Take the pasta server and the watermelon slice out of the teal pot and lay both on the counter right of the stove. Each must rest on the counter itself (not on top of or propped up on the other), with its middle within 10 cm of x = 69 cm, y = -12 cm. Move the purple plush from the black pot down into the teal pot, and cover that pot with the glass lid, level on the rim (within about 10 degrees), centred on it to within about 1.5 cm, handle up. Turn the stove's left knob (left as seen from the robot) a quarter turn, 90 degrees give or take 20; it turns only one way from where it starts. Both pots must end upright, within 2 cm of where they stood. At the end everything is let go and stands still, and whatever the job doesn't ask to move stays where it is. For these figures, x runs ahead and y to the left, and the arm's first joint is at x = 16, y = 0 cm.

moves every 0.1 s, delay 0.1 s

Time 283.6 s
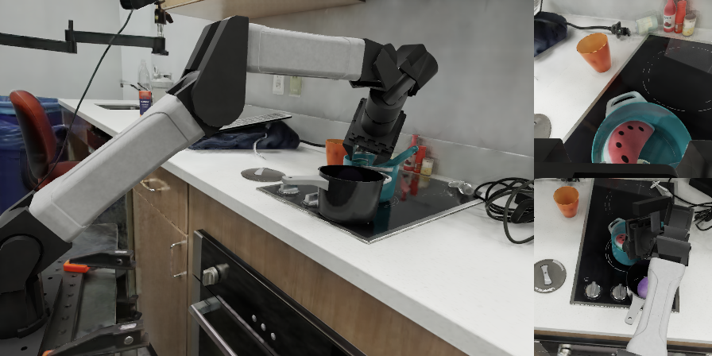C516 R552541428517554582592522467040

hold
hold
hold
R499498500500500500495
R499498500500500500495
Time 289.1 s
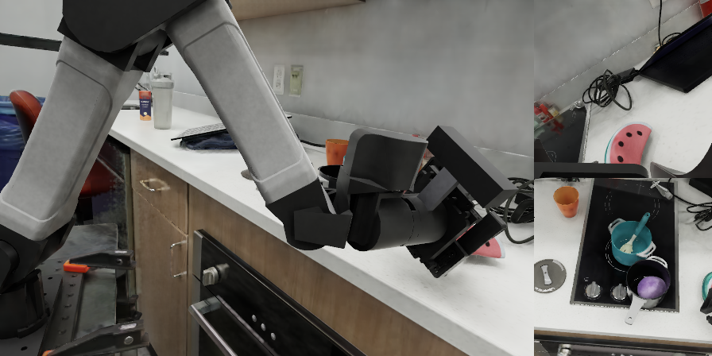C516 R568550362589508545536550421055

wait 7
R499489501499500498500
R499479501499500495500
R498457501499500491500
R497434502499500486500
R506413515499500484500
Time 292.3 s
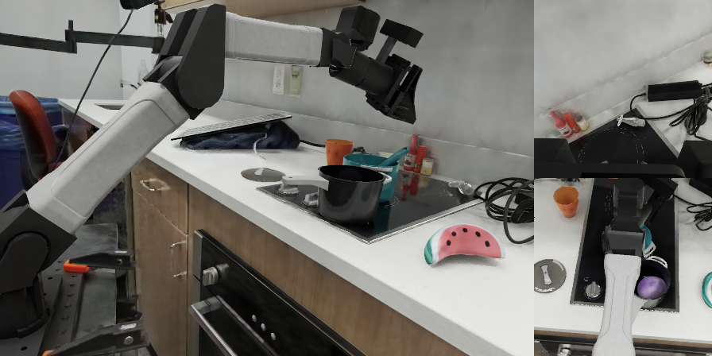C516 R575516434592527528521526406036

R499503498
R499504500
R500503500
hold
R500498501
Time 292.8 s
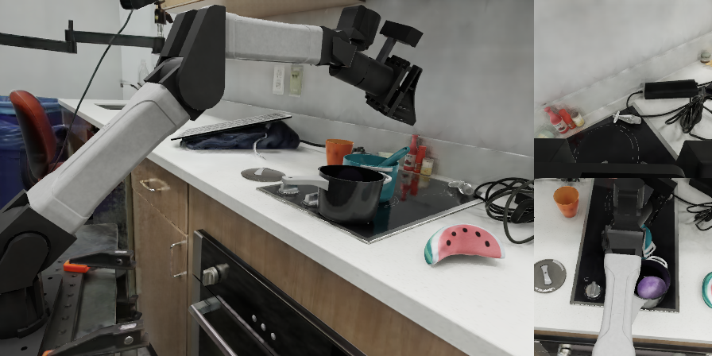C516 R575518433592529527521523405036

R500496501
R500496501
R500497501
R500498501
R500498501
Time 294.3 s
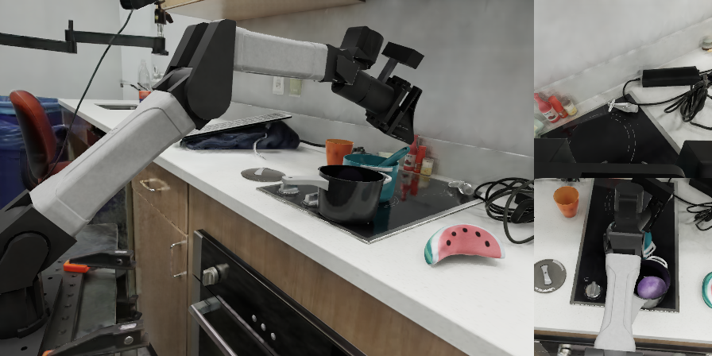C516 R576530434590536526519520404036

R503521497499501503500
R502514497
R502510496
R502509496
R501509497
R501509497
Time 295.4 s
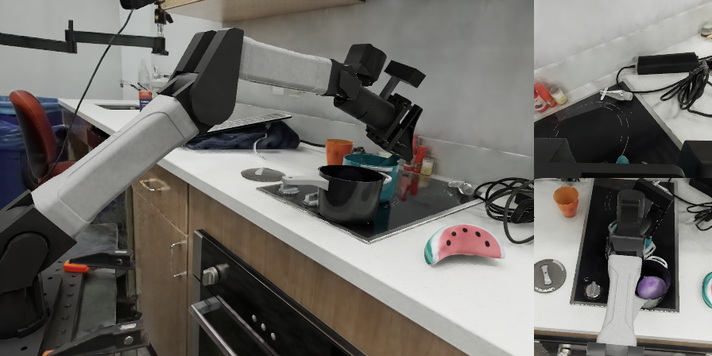C516 R577536433589539524518519403036

R500497501
R500498501
R499498501
hold
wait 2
R499499500500500500465
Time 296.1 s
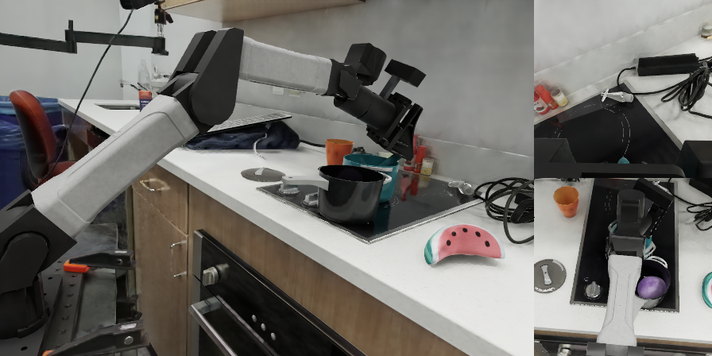C516 R577536433589539524518520404036

R499499500499500500465
R499499500500500500478
R499499500499500500488
R499499500499500500488
R499499500499500500488
R501494499499500499490
R503489497499500497490
R505483495499501495490
R507476494499501493490
R507470493500501492490
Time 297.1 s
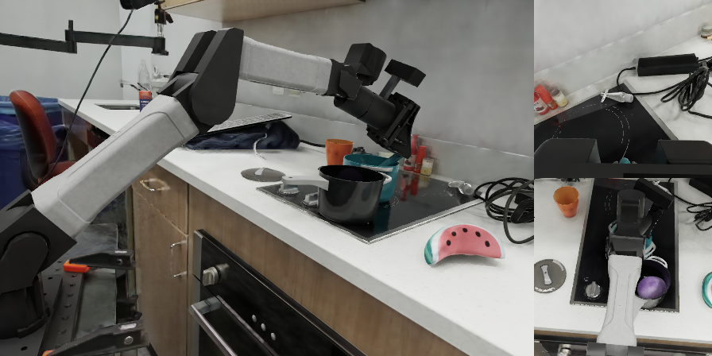C516 R577536433589538524517519403014

R508463493501501491490
R506454493504502490490
R505446493506502490490
R503437493509502489490
R500429493511502489490
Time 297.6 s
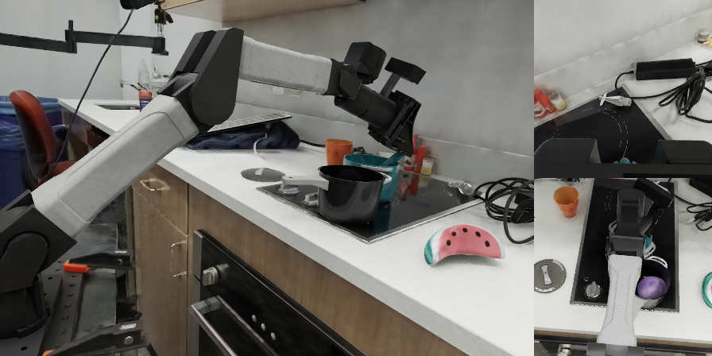C516 R578534433590536523517519403014

R496415491515503487490
R493401490518503486490
R494397474519506488490
R497401458518508490490
R500415433515512495490
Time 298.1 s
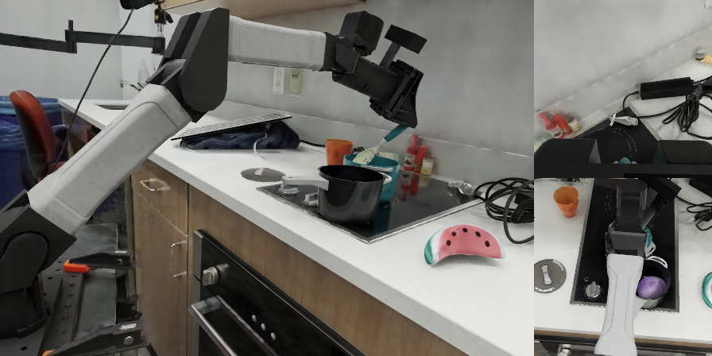C516 R577513430594525524515531406014

R501429415512514501490
R499455405509515508490
R496477405507515513490
R492505414506514518490
R490525422505513522490
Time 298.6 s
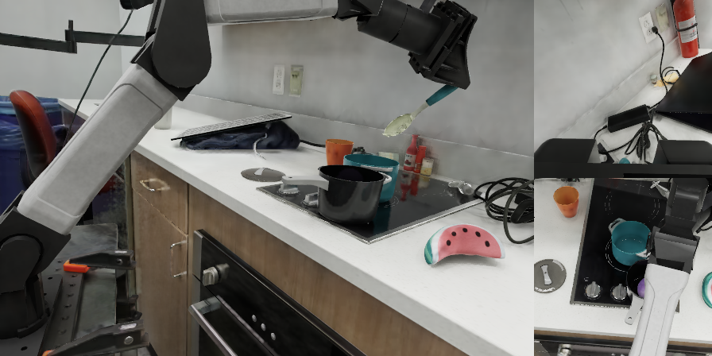C516 R583499393596529502490541409014

R486538429506513525490
R482545431506513527490
R477547431507514527490
R475548431508515528490
R474558437509515529490
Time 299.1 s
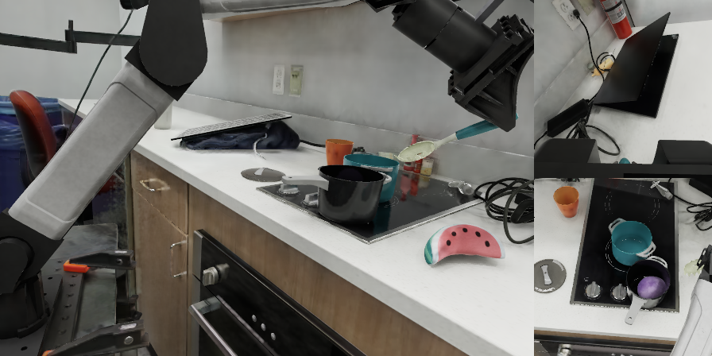C516 R580514361582554483458538417014

R474569444509514530490
R478582461508511530490
R480591474507509531490
R483586489506505527490
R484575497506502523490
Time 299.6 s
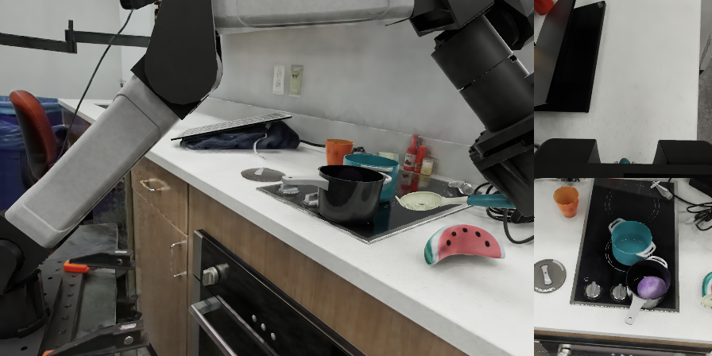C516 R575540341557577472433524430014

R488552502505500516490
R490539503505500512490
R492533502504500510490
R492531502504500510490
R492525502504500508490
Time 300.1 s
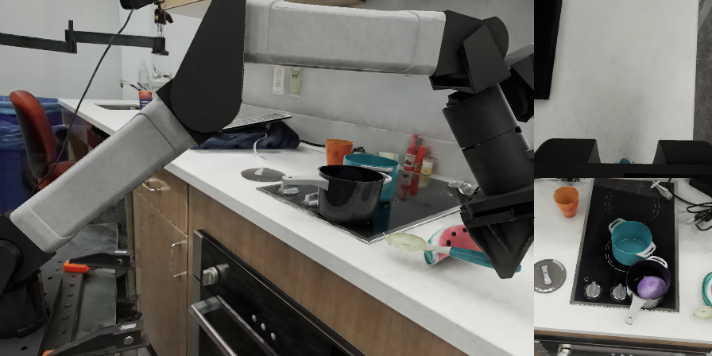C516 R574553341548583473430517431014

R493518502504500507490
R494510502504499505490
R494509502504499505490
R495508502504499504490
R495508502504499504490
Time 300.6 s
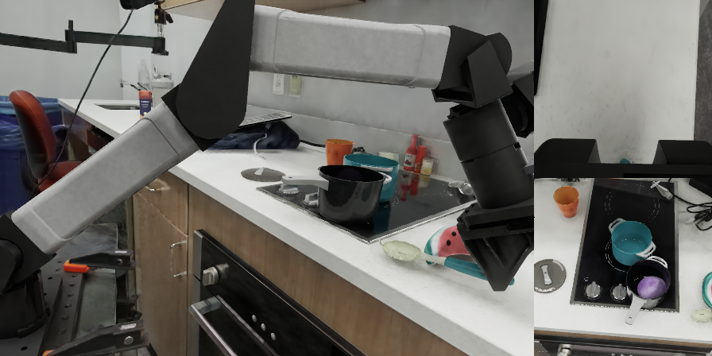C516 R573555341545585473430516431014

R496507502503500503520
R497504502502500502520
R499501502501500501519
hold
R501498501
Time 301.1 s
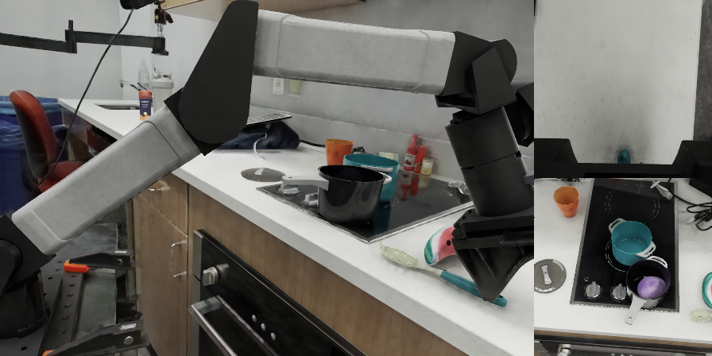C516 R572557342543587476429515431033

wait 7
R500490500500500498500
R501479501500500495500
R500457501501499491500
R499435502501499486500
R492412512499491483500
R485392523497484481500
R476402538493471485505
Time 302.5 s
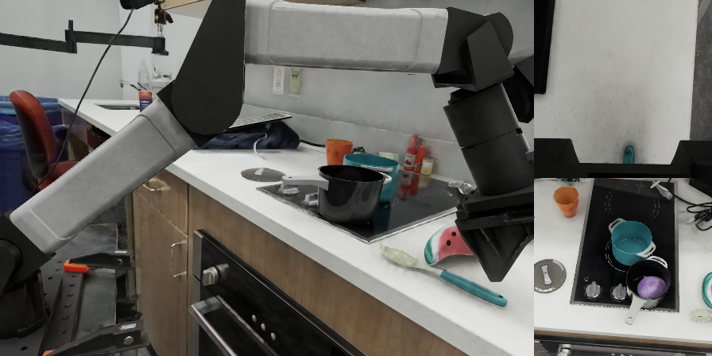C516 R572543342551583477433522429033

R470423554488460492505
R468455563485452499510
R466478563482449504507
R464488556480448505510
R464486550480448504506
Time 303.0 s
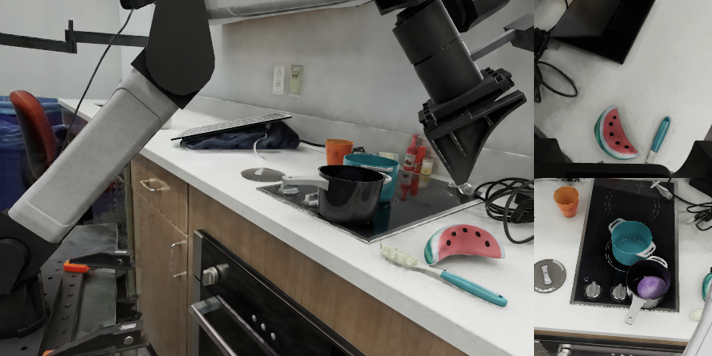C516 R562529366560580496478511403045

R465483547481448501511
R465480547481447499507
R466479546482447497510
R465477546483446496506
R467478543485448495507
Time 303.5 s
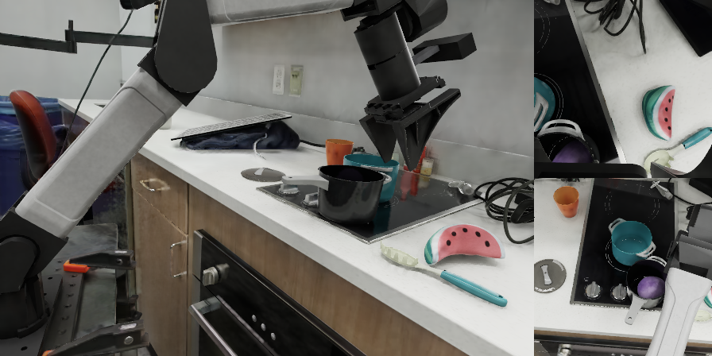C516 R550530385552585514539491408062

R470480541487450495500
R477485530490460495500
R483488521492469496500
R491491509495480497500
R494491502497488497500
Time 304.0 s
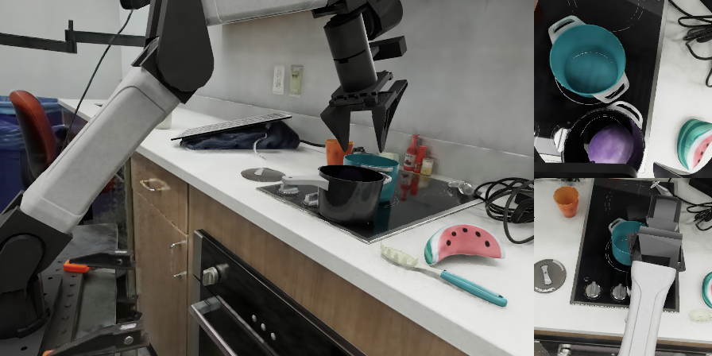C516 R542529398543586526575482436064

R498491500498492497500
R498491500499494497500
R498491500500495498500
R498491500500496498500
R498491500500497498500
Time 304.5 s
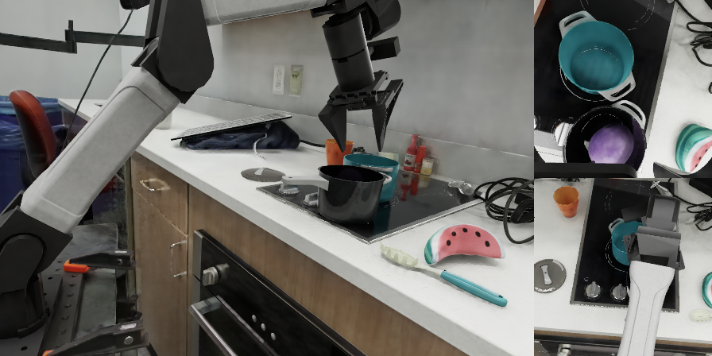C516 R542529397543586527578480440064

R498491500
R498491500
R499491501
R499492501
R499492501
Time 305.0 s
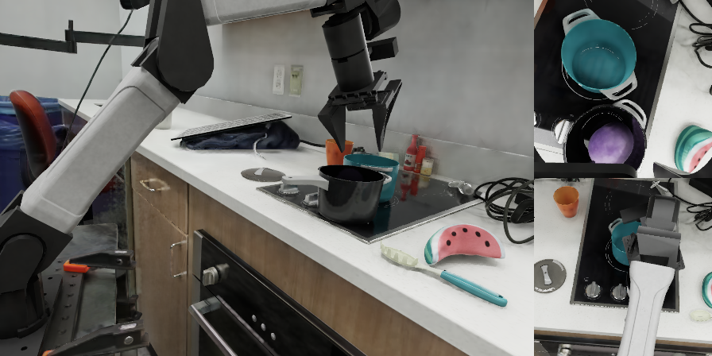C516 R542528397543586527579479442064

R499494501
R499495501
R499496501
R499497500
hold
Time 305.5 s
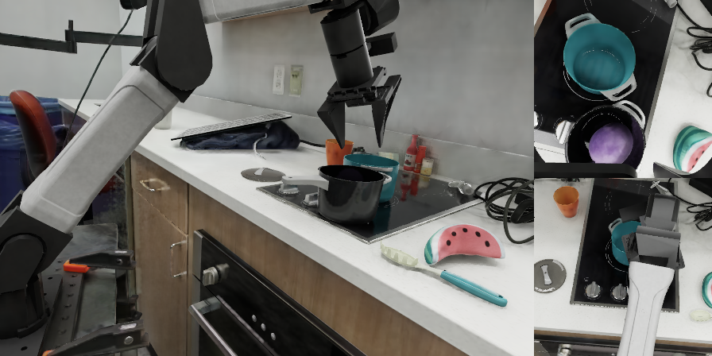C516 R542527398544586528579479442064

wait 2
R501503500
R500503500
R501503500
R500503500
R501503500
R501503500
R500510502498503502500
R500518504497506503500
R501530505495508506500
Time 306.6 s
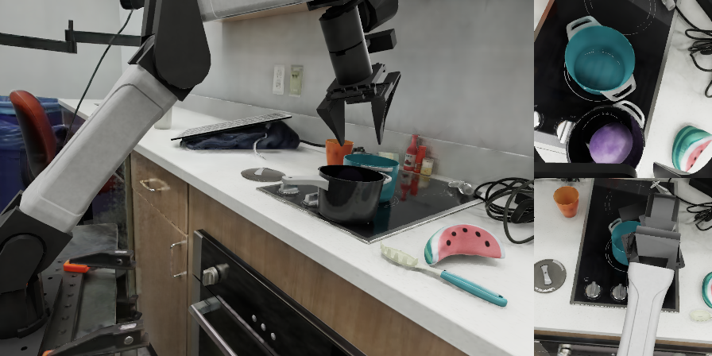C516 R541526398544585528578479441064

R503543505493509508500
R506555502491509510500
R508563499490507511505
R508558497490506510500
R506552496491504509500
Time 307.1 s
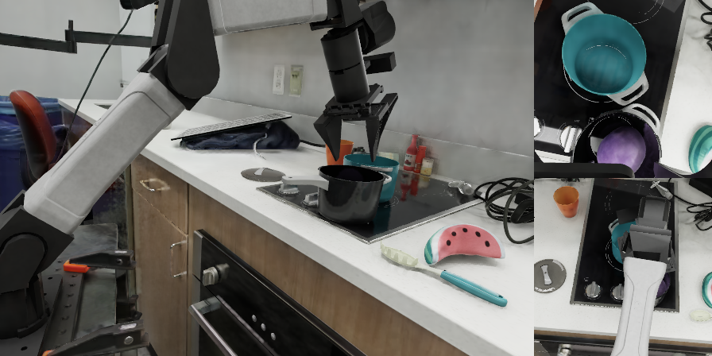C516 R541537401538590523577483438068

R506545496492504507500
R505539496492503506500
R504533496493503505500
R504530496494503504500
R504525496494503503500
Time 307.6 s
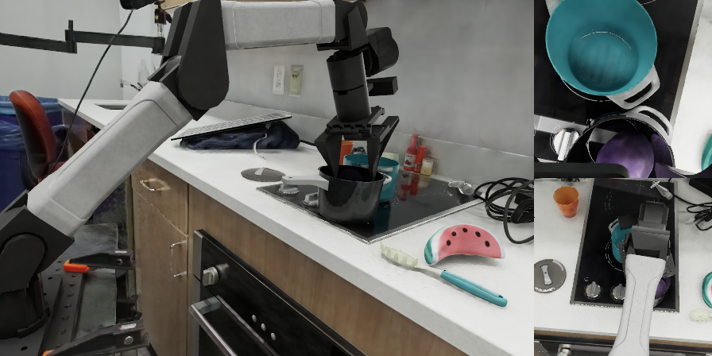C516 R541543401534592520577485438068

R504523496495503503500
R504523496495503503500
R504523496495503503500
R503521496495503502500
R502515497496502501500
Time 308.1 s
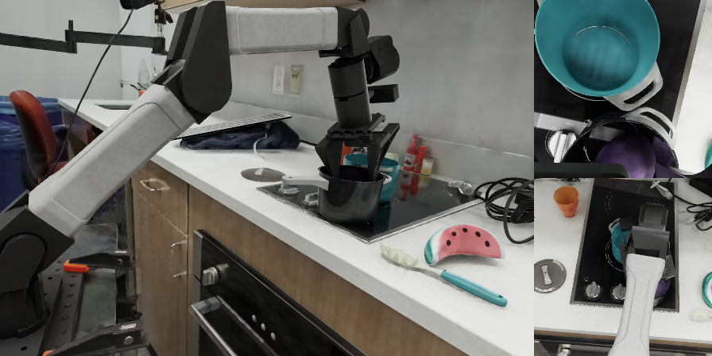C516 R542547400532593516577484438068

R502506498
R503501501
R502500502
R502500502
R502500502
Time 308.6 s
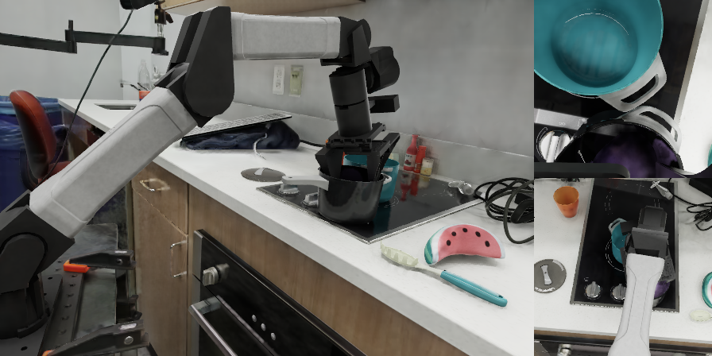C516 R542549399532594514576483437068

R502500502
hold
hold
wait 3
R500499501501500500495
R500499501501500500495
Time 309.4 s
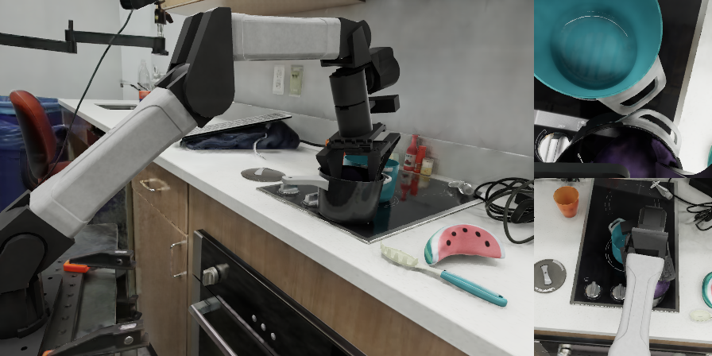C516 R542549400533593514576483437067

R500491500502500499495
R499483500503500497495
R498468499504500494495
R497454499506500491495
R494431497509500487495
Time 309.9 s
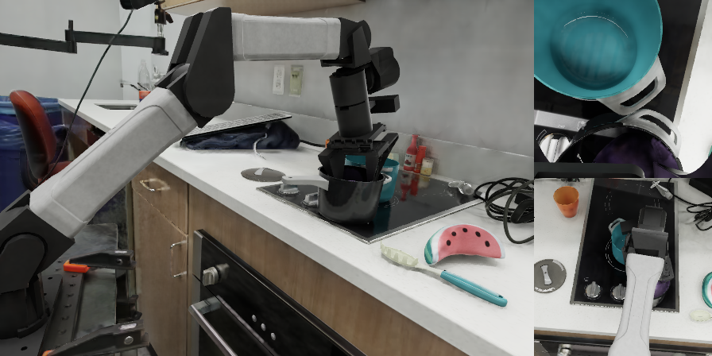C516 R542549400533593514576483437060

R491409495512500482495
R489397495514500479507
R488396496516501478500
R506428521521504480500
R525460547526507482500
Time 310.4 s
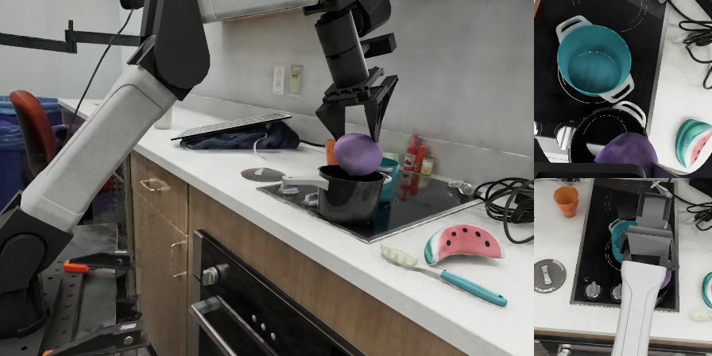C516 R541522399551582526571477433059

R538481569531509485500
R544489581535509486500
R540504575531508491500
R535509564528506494500
R525512544520504497500
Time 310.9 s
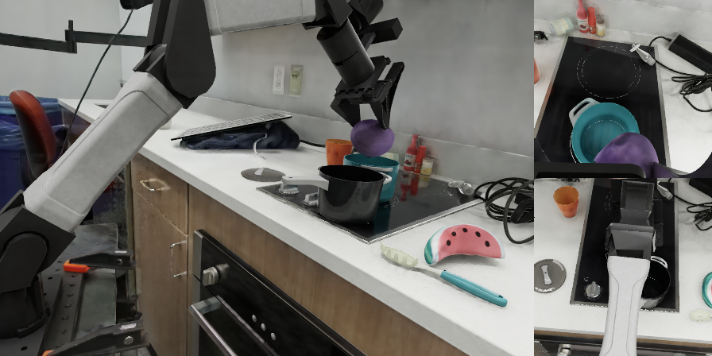C516 R555526425565564541560490421059

R518515529513502499500
R511521517506501502500
R506530512502499505500
R503532509500499506500
R501525507500498505500
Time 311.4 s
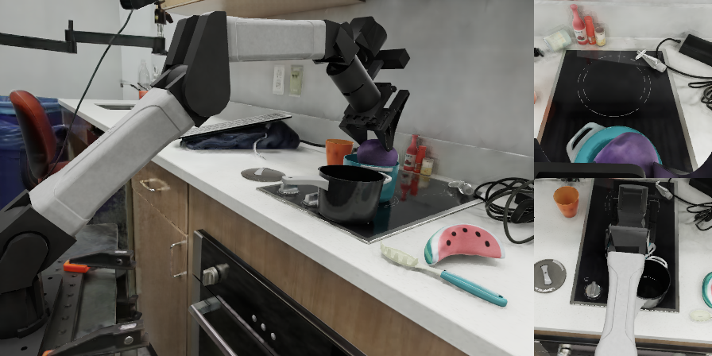C516 R560539431565564542557496418059

R500510506502498502500
R499500505503498501500
R499495505503498500500
R498495504503498501500
R498496504503498501500
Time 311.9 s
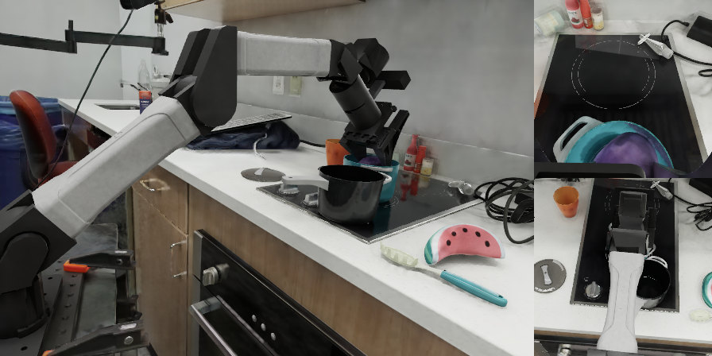C516 R561543431563566541557496418059

R498495504503498501500
R498496504503498501500
R498495504503498501500
R498496504
R499496502
R499497500501500500514
R500497500500500499514
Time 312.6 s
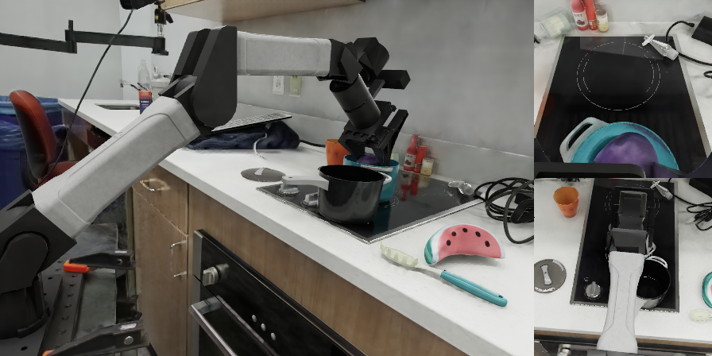C516 R560543433562565544558499419064

R500497499500500499509
R500497499
R500498499
R500498499
R500498498
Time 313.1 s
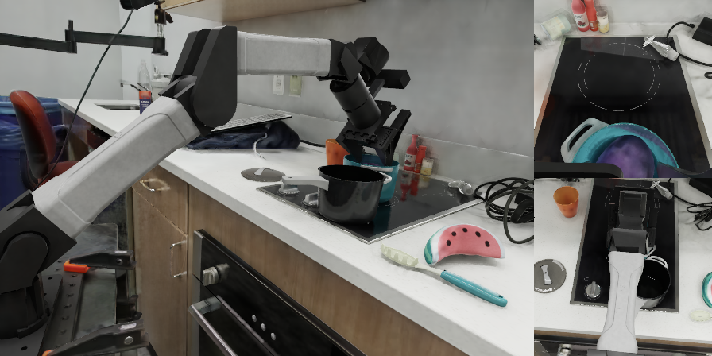C516 R560543433562565544558499419072

R499498498
R499497498
R499496498
R500493498
R501490499
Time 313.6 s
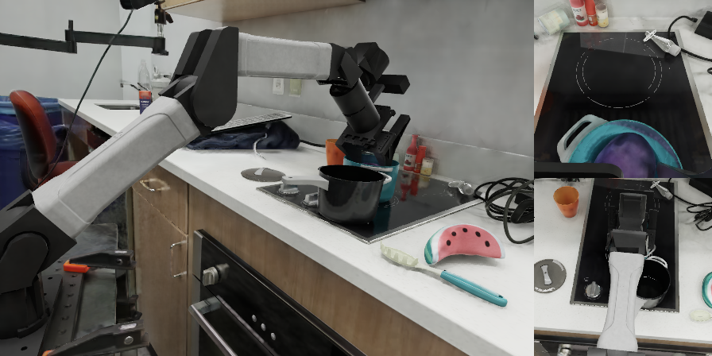C516 R560545433561566543558499419072

R501489499
R500489499
R500490500
R501490500
R501494500
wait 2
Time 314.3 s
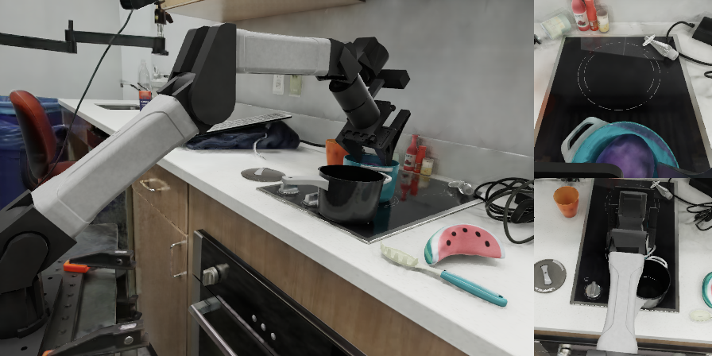C516 R560543433562565544558499419072

hold
hold
R500504499
R499506498
R499507498
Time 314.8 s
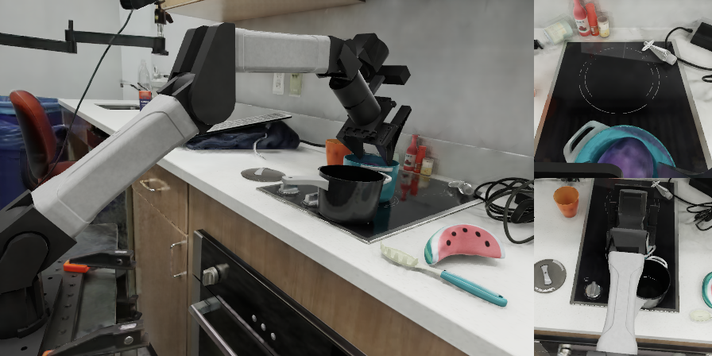C516 R560541433563564544558499419072

R499507499
R498498499500500500500
R498489498501500499500
R496469497503500496500
R494449495505500493500
R487434499507499490500
R481426502508498489500
R464447522507493491500
R449476543505488494500
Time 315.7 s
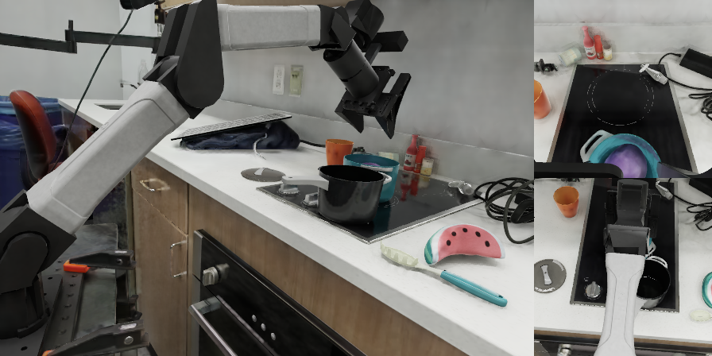C516 R556519433569553550559499420072

R438511557502484498495
R437531562500483500495
R440539554500484500495
R443535545501486499495
R442527537503487497495
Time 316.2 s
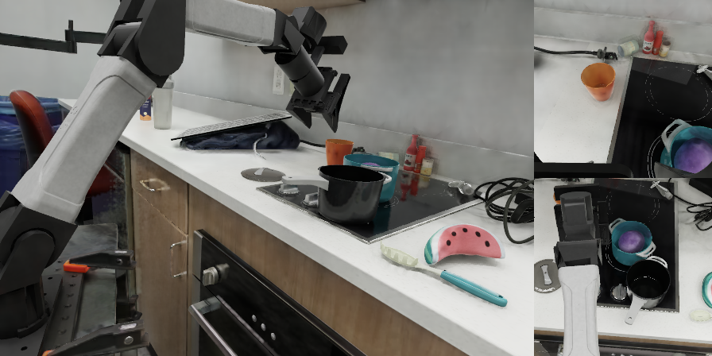C516 R528533453554558561576499435059

R440518535506487496495
R445510529507488496495
R451507524507489496495
R467501517507492496495
R478498511506495497495
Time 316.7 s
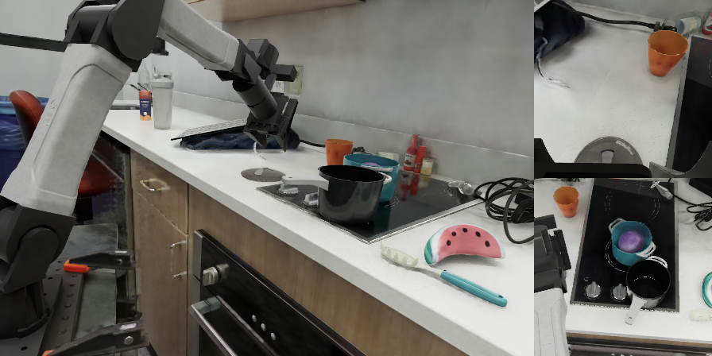C516 R505544462543558569585499448044

R490494507506497497495
R496492505505498497495
R498492504504499498495
R498493503504499498496
R497495503503499499495
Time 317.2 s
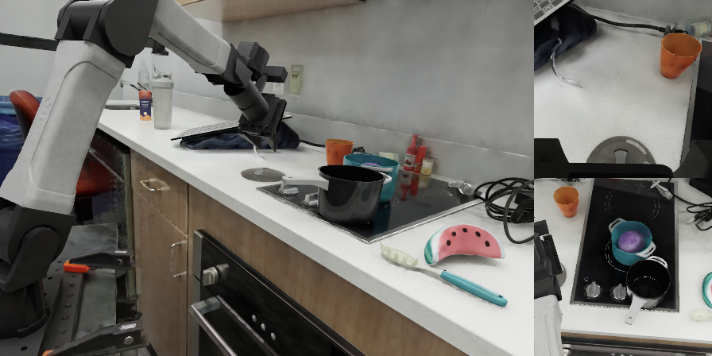C516 R504544463543555571586499449030

R497495502503499499500
R497496502
R497498502
R497500502
R498501501
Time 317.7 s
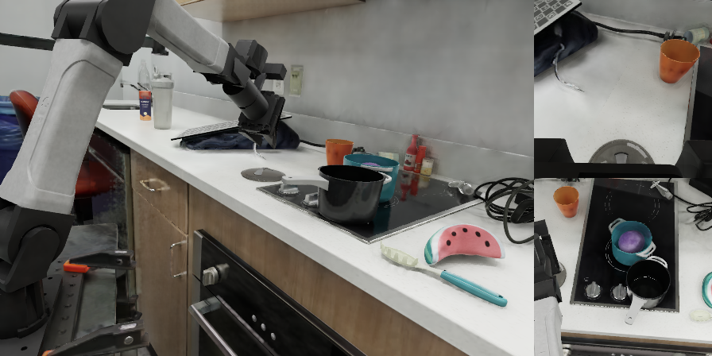C516 R503542464544553573586499449037

R498502500
R499502500
R499502499
hold
R500510500498500501500
R500517501496500502500
R500529501494500503500
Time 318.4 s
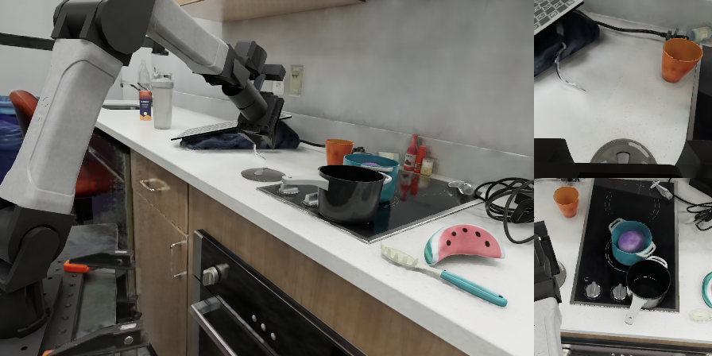C516 R503543464543553573587499450037

R500541501492500505500
R500546501491500505500
R500551501490500505500
R500549501491500505500
R500544500492500505500
R500536500493500504500
R500533500493500504500
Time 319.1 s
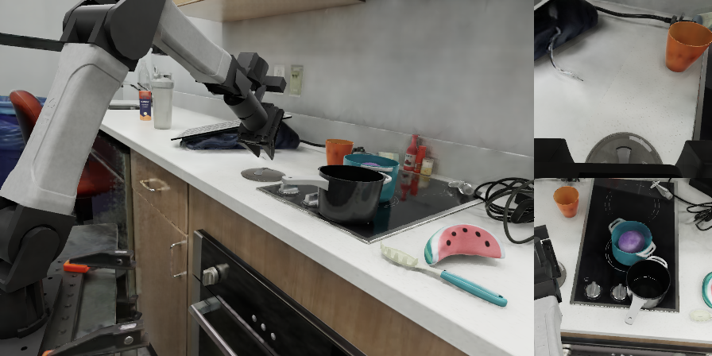C516 R503550464541557571587499450037

R500531500494500503500
R500530500494500503500
R500530500494500503500
R500530500494500503500
R500526500495500503500
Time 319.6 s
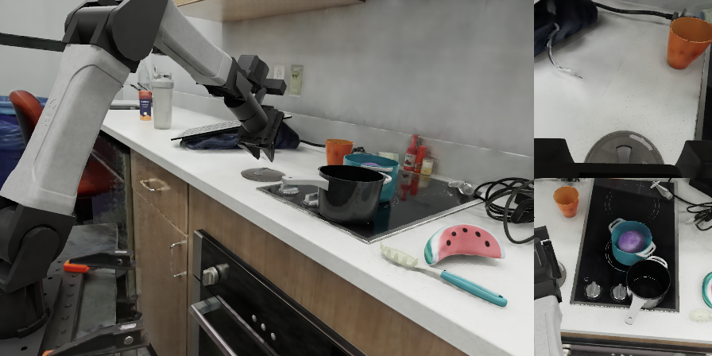C516 R503553464541559570587499450037

R500516500496500502500
R500503500
hold
hold
R500500499499500500464
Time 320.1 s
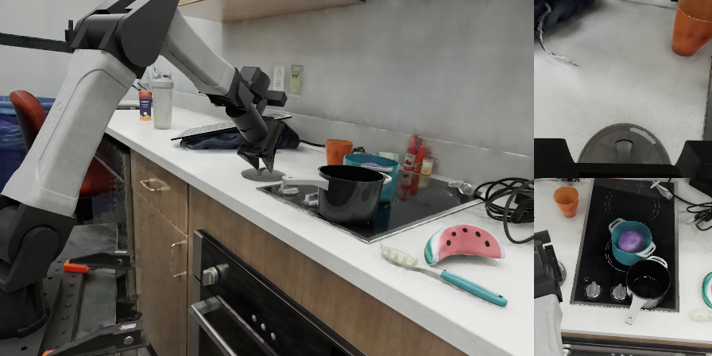C516 R503557464540562568587499450037

R500499499500500500464
R500490499501500499478
R501480499503500498491
R502459498507501496491
R503438497511501494491
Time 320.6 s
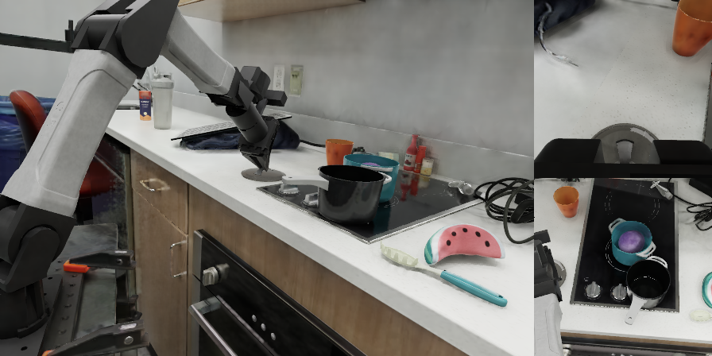C516 R502557464539562568587499450010

R520419491513505492491
R538402486515508491491
R559399478514512491491
R575407465512517492491
R581431451506519495491
